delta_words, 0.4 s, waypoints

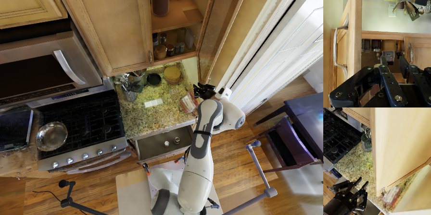R 209 764 515, -38 41 83, -91 -1 -41, 28. Camera 1400, 0 90 44, 100 0 0

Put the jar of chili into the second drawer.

R left 52 down 24 away 21 tipaway 3 cw 5 open 1
